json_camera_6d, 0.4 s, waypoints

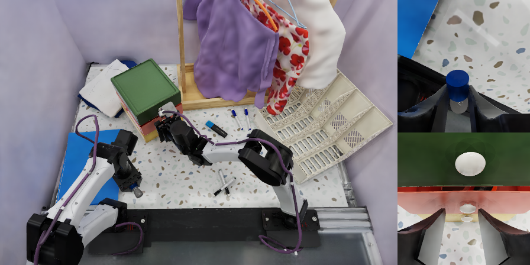R -139 -39 992, -57 -59 57, 81 -51 29, 48. L -234 189 910, -8 41 91, 79 -54 30, 26. Camera 973, 1 -48 -88
{"right": {"position": [-0.139, -0.039, 0.992], "rotation": [-0.119, -0.627, -0.770, 0.810, -0.509, 0.290], "gripper": 0.048}, "left": {"position": [-0.234, 0.189, 0.910], "rotation": [-0.612, -0.739, 0.280, 0.787, -0.537, 0.305], "gripper": 0.026}}

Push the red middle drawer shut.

{"right": {"position": [-0.139, -0.050, 0.993], "rotation": [-0.138, -0.618, -0.774, 0.808, -0.522, 0.273], "gripper": 0.048}, "left": {"position": [-0.234, 0.189, 0.910], "rotation": [-0.612, -0.740, 0.279, 0.787, -0.536, 0.304], "gripper": 0.000}}
